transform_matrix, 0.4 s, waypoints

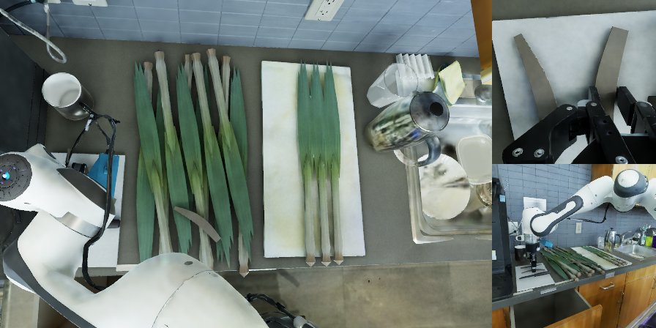R 599 386 147, 1 0 -100, -97 24 -1, 25. Camera 489 141 998, 15 -16 -97, -16 -98 14
matrix: -0.245 -0.970 0.006 0.599 -0.970 0.245 -0.001 0.386 0.000 -0.006 -1.000 0.147; gripper: 0.025

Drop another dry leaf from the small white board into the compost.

matrix: -0.245 -0.970 0.007 0.560 -0.970 0.245 0.000 0.392 -0.001 -0.007 -1.000 0.188; gripper: 0.001
